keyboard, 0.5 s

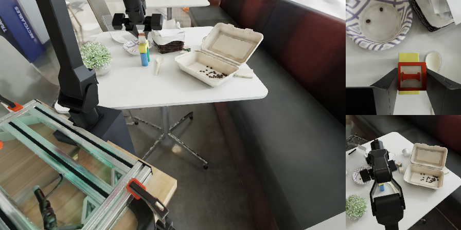R -133 259 727, 4 91 41, 100 0 -9, 25. Camera 376, -1 70 71, 100 2 0

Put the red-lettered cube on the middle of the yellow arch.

> f5 x25
